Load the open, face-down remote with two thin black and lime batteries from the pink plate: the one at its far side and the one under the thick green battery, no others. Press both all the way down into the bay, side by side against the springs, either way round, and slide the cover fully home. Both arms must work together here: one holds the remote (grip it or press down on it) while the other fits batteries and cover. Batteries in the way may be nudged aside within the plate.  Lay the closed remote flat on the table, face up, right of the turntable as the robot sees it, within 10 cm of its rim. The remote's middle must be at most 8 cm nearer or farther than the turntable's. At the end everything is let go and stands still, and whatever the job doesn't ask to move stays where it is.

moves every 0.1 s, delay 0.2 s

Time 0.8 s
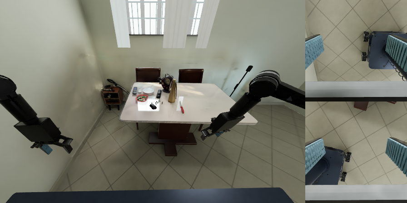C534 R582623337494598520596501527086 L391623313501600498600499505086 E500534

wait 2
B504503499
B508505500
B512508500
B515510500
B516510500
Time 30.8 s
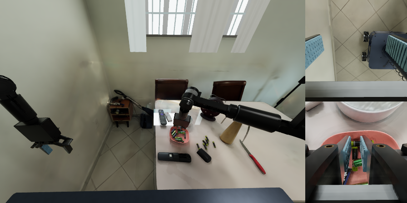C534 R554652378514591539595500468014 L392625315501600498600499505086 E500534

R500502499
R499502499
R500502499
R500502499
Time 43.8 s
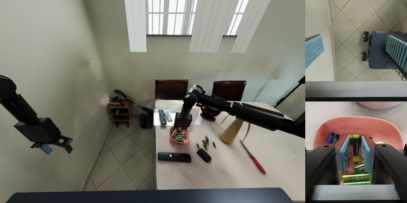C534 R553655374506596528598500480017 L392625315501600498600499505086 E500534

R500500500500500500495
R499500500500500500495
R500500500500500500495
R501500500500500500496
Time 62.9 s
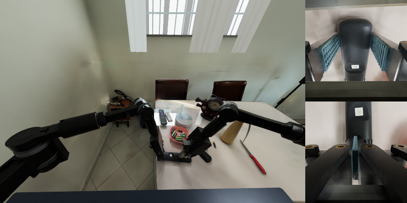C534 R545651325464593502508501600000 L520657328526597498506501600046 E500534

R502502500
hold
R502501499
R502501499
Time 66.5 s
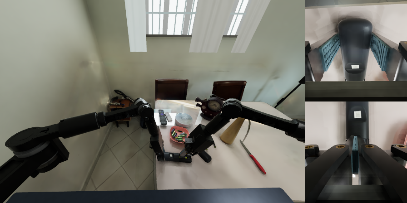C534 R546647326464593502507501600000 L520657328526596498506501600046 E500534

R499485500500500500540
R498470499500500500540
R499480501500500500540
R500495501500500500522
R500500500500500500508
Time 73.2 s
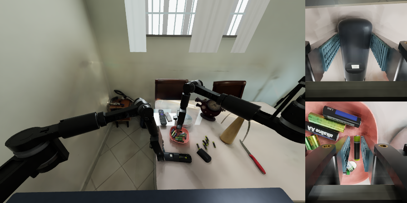C534 R552655375500600499531501595017 L520657328526596498506501600046 E500534

R500501499
R499502499
R499502498
R499501498
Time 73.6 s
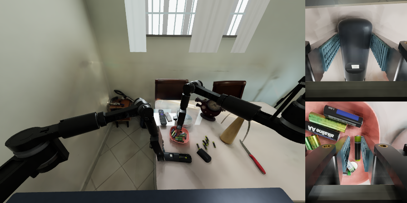C534 R552656375500600499531501595017 L520657328526596498506501600046 E500534

hold
hold
hold
hold
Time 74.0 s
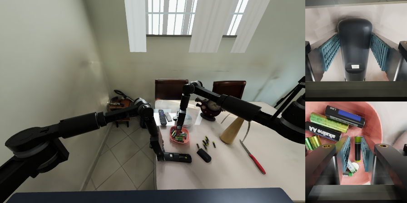C534 R552656374500600499531501595017 L520657328526596498506501600046 E500534

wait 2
R500500500500500500495
R500500500500500500495
R500500500500500500495
R500500500500500500495
R500500500500500500495
R500500500500500500495
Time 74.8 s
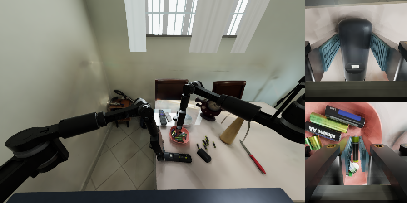C534 R552656374500600499531501595010 L520657328526596498506501600046 E500534

R500500500500500500495
R500500500500500500495
R500501500500500500509
hold
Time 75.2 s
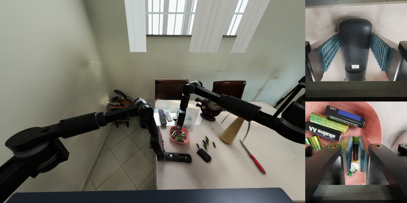C534 R552656374500600499531501595009 L520657328526596498506501600046 E500534

R500486499
R500472499
R499457500
R498448500
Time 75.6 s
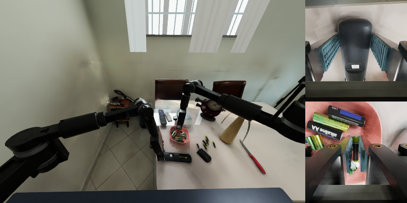C534 R552653374500600499531501595009 L520657328526596498506501600046 E500534

R499468501
R500492500
hold
hold
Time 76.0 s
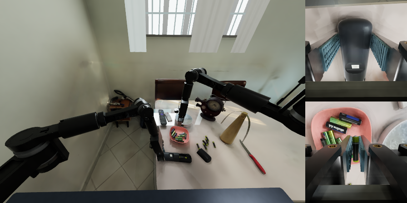C534 R552638374500600500531500595009 L520657328526596498506501600046 E500534

R500501500
R500502499501499501500
R501504497501497503500
R502506495501497504500
R503506492502497505500
R502507488502496507500
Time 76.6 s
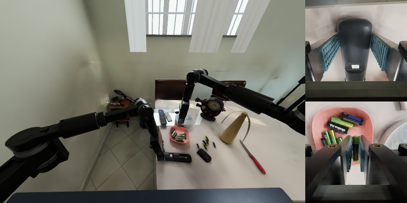C534 R552639373497600501528500596009 L520657328526596498506501600046 E500534

R502507483501495508500
R502507478501495508500
R500506474502496509500
R498504469502495509500
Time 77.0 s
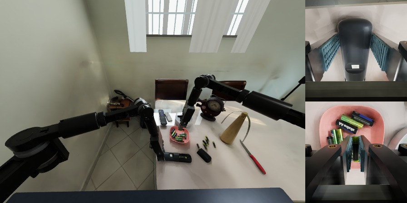C534 R552642367486599502521501598009 L520657328526596498506501600046 E500534

R496503465502495509500
R495502461501496509500
R494500460501497509500
R492498461501497508500
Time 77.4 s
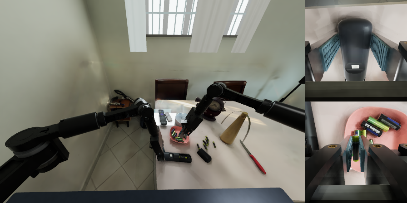C534 R550644353473596503514500599009 L520657328526596498506501600046 E500534

R491497463501497507500
R491496467501498507500
R492496472500499506500
R494497479500499504500
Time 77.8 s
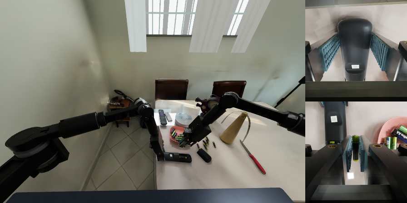C534 R546643336461592503509500600009 L520657328526596498506501600046 E500534

R497499488
R499500496
hold
hold
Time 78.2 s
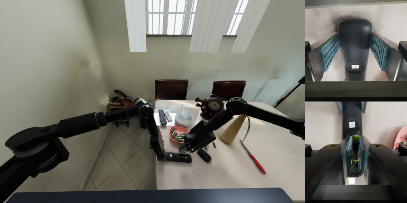C534 R544642329457590503507501600009 L520657328526596498506501600046 E500534

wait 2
R501507500
R504521500
R505523499
R502512498
R501503499
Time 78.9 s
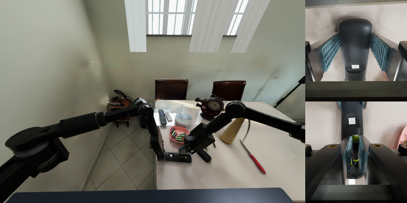C534 R545647329456590503507501600009 L520657328526596498506501600046 E500534

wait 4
R500501500
R500502501500499500500
R500502501
R500502500
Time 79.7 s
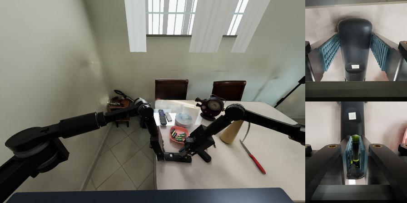C534 R545649328457590502507501600009 L520657328526596498506501600046 E500534

R501502500
R501503500
R501503500
hold
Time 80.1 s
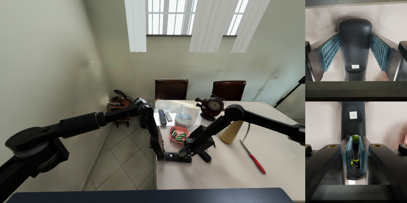C534 R545650328456590502506501600009 L520657328526596498506501600046 E500534

R501501500
R502500499
R502500499
R502501500
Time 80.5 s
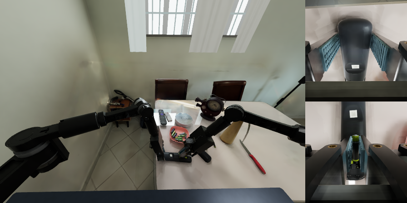C534 R546650328456590502506501600009 L520657328526596498506501600046 E500534

R502501499
R502500499
hold
hold
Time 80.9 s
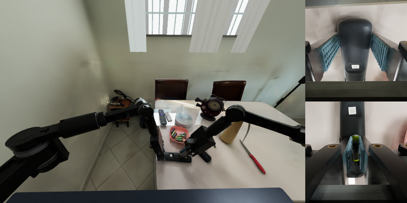C534 R547651328457590502507501600009 L520657328526596498506501600046 E500534

hold
hold
R500501500500500500514
R500501500500500500506
hold
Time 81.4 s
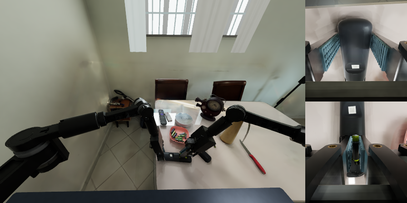C534 R547651328457590502507501600011 L520657328526596498506501600046 E500534

hold
hold
hold
hold
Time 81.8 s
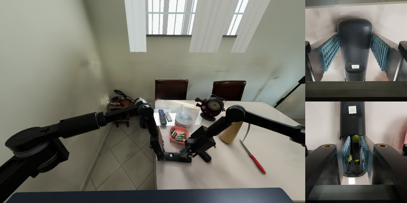C534 R547651328457590502507501600016 L520657328526596498506501600046 E500534

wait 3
R491494501500500495500
R483488501499500490500
R487491501500498494500
R496497501
hold
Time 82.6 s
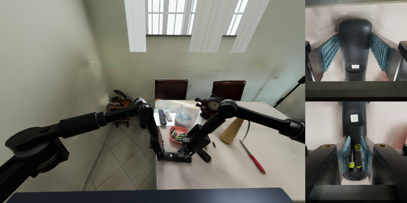C534 R543648328463593501506501600016 L520657328526596498506501600046 E500534

hold
hold
R500501500500500500484
R500502500500500500484
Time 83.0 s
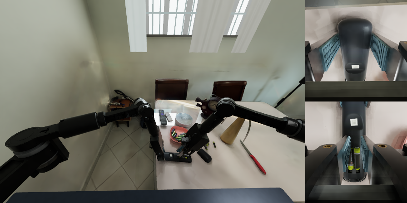C534 R542648328464593501506501600016 L520657328526596498506501600046 E500534

R500502500500500500494
R500502500
R500503500
R499503500
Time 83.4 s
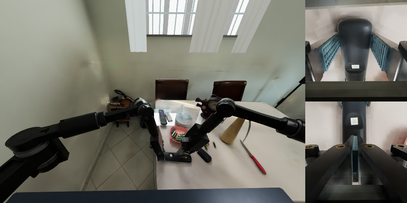C534 R542648328464593501506501600000 L520657328526596498506501600046 E500534

R499502500
R500502500
R500503500
R500503500
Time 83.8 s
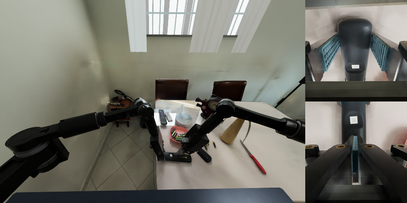C534 R543649328464593501506501600000 L520657328526596498506501600046 E500534

R500502500
R500500500
hold
hold
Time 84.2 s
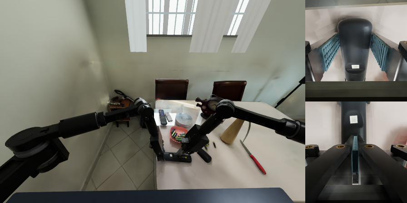C534 R542650328464593501506501600000 L520657328526596498506501600046 E500534

hold
R501501500
R502501500
R503501500
R503502500
R503502500
R504502499
R504502499
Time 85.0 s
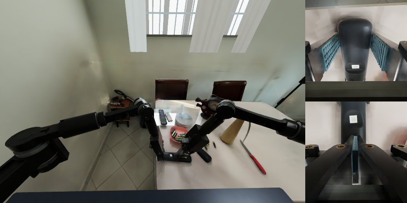C534 R543650328463593502506501600000 L520657328526596498506501600046 E500534

R503502500
R501502500
R501502500
R502502500
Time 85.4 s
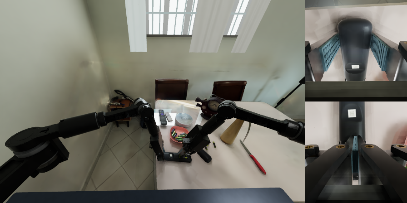C534 R545651329464593502506501600000 L520657328526596498506501600046 E500534

R502502500
hold
R501501499
R502501500
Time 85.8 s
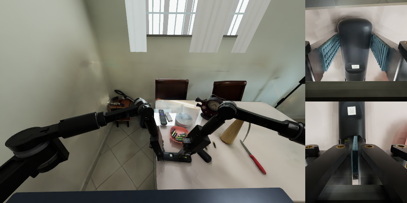C534 R545652329464593502506501600000 L520657328526596498506501600046 E500534

R502501500
R502502499
R502502500
R503502500
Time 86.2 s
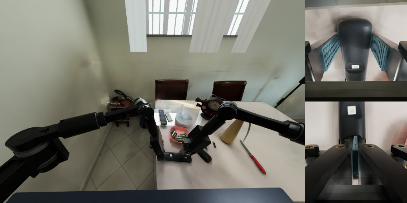C534 R546652329464593502506501600000 L520657328526596498506501600046 E500534

R503502499
R503501499
R502501499
R502501499
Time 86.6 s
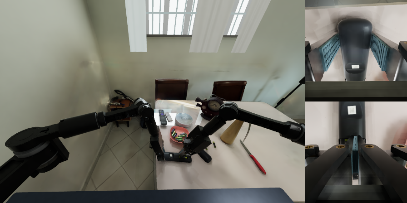C534 R546652328463593502506500600000 L520657328526596498506501600046 E500534

R502501499
R501502499
R500500500
hold
R500500500
hold
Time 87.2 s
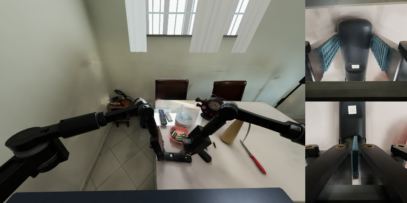C534 R546652328463593502506500600000 L520657328526596498506501600046 E500534

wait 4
R501502500
R501503500
R500500500
R500500500
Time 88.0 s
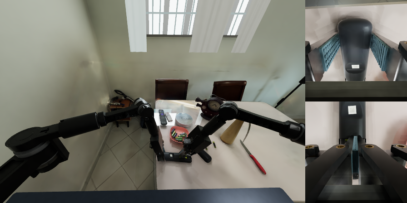C534 R546652328464593502506501600000 L520657328526596498506501600046 E500534

R501500500
R501499500
hold
R500490500
R500480500
R500487500
R500497500
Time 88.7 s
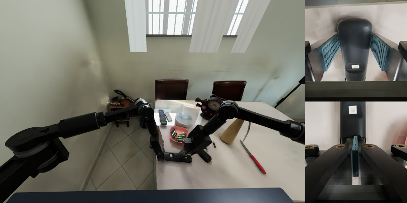C534 R546649328464593501506501600000 L520657328526596498506501600046 E500534

hold
hold
R499485500500500500540
R498470499500500500540
R499480500500500500540
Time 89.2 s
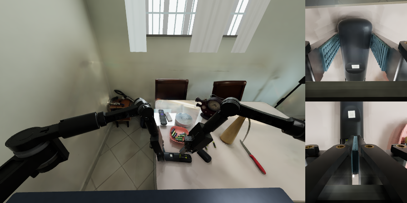C534 R546646328464593501506501600003 L520657328526596498506501600046 E500534

R500495501500500500540
R500500500500500500536
R500500500500500500525
R500500500500500500511
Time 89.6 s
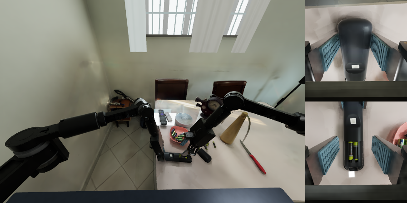C534 R546639328464593501506501600058 L520657328526596498506501600046 E500534

hold
hold
hold
R503501500500502500500
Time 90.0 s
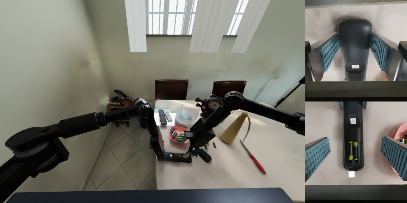C534 R546639328464593501506501600075 L520657328526596498506501600046 E500534

R510503501498506498500
R520504501496512495500
R528506500494517493500
R535507500493521491500
R540506500494524490500
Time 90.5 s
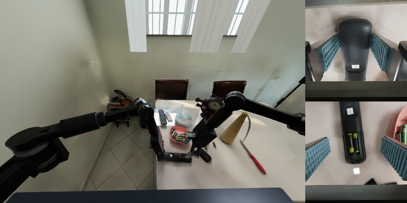C534 R552641328469595501520505598075 L520657328526596498506501600046 E500534

R542505499494526490500
R543504499495527490500
R542503499496526490500
R539502498497524490500
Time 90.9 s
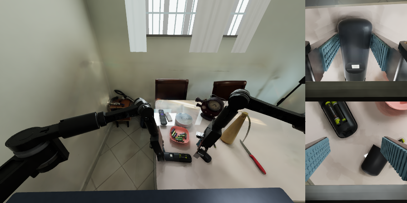C534 R569644328484599501557508582075 L520657328526596498506501600046 E500534

R531500498498520492500
R523499498499515494500
R514500499499508497500
R505500500
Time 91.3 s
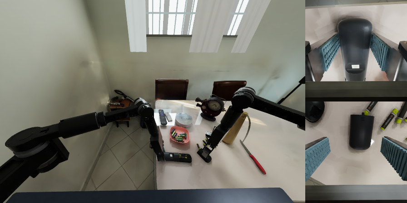C534 R584644327498600500582502558075 L520657328526596498506501600046 E500534

hold
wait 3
R500515501
R498542501500501500500
R498547499
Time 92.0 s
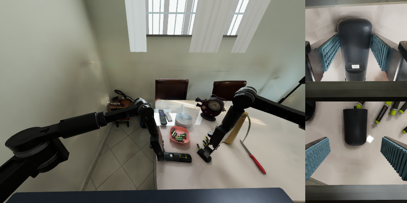C534 R587645327499600499584501554075 L520657328526596498506501600046 E500534

R499523498
R500505499
hold
hold
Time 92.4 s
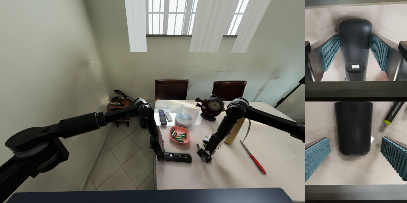C534 R587658327500600499585501553075 L520657328526596498506501600046 E500534

hold
R500500500500500500470
R500500500500500500470
R499500500500500500478
hold
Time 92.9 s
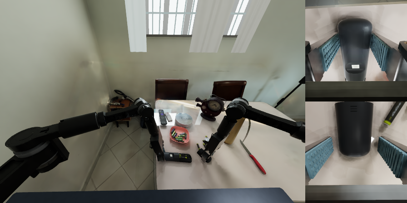C534 R587658327500600499585501553058 L520657328526596498506501600046 E500534

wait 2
R500500500500500500506
hold
R501477500
R501453499
R500468501
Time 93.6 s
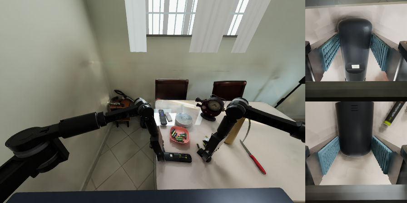C534 R586656327500600499585501553050 L520657328526596498506501600046 E500534

R500491501
hold
hold
hold
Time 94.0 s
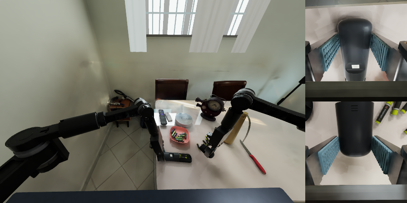C534 R586646327500600499585501553050 L520657328526596498506501600046 E500534

hold
R497501500500497500500
R490502501500489500500
R480502502500479500500
R472503501500471499500
R467504500500466499500
R464504498500464500500
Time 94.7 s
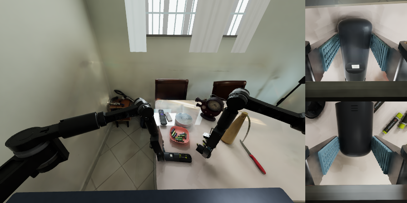C534 R581647328500600499570501572050 L520657328526596498506501600046 E500534

R465504497500466501500
R467503496500470500500
R475503495500477500500
R484502496500485500500
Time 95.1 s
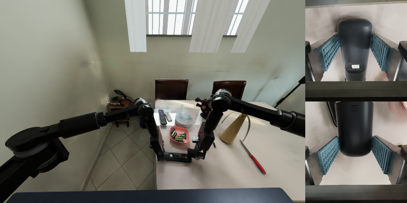C534 R566648327500600499524500597050 L520657328526596498506501600046 E500534

R494500499500495500500
hold
hold
hold
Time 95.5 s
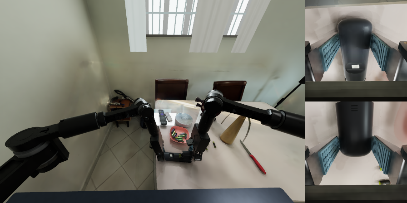C534 R561649326500600500506500600050 L520657328526596498506501600046 E500534

hold
R500506500
R499516501
R498517501500501500500
R499509500
R500502499
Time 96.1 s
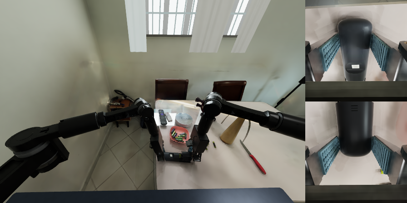C534 R561653326500600500507500600050 L520657328526596498506501600046 E500534

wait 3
R500501500
R500502500
R500502500
R500502500
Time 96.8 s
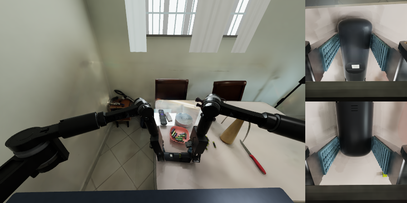C534 R561655326500600500507500600050 L520657328526596498506501600046 E500534

R500503500
R500503500
R500503500
R500502500
